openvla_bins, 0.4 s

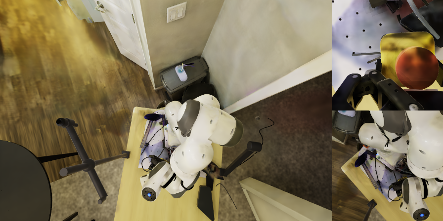R -24 363 1079, 15 -2 99, 88 45 -12, 71. Camera 1208, 0 -19 -98

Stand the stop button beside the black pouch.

81 65 132 124 142 199 92
